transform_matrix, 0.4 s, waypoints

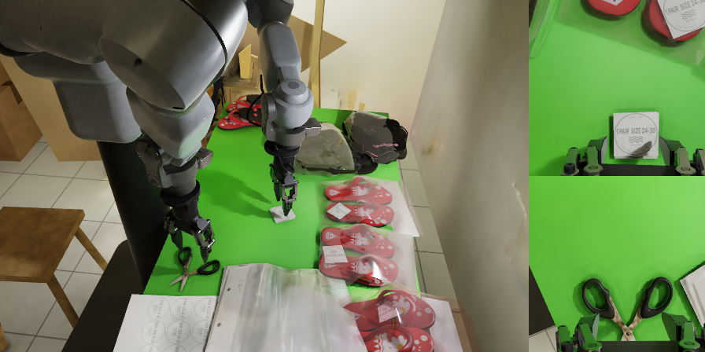R 182 -186 47, 0 0 -100, 93 -36 0, 66. L 356 8 30, -1 0 -100, 44 -90 0, 56. Camera 417 -737 748, -11 76 -64, 99 14 0
right matrix: 0.364 0.931 -0.001 0.182 0.931 -0.364 -0.002 -0.186 -0.003 -0.001 -1.000 0.047; gripper: 0.066
left matrix: 0.900 0.436 -0.006 0.356 0.436 -0.900 -0.003 0.008 -0.007 0.000 -1.000 0.030; gripper: 0.056

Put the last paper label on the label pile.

right matrix: 0.365 0.931 -0.002 0.182 0.931 -0.365 -0.003 -0.186 -0.004 0.000 -1.000 0.047; gripper: 0.067
left matrix: 0.950 0.309 -0.031 0.379 0.308 -0.951 -0.038 0.141 -0.041 0.026 -0.999 0.104; gripper: 0.058
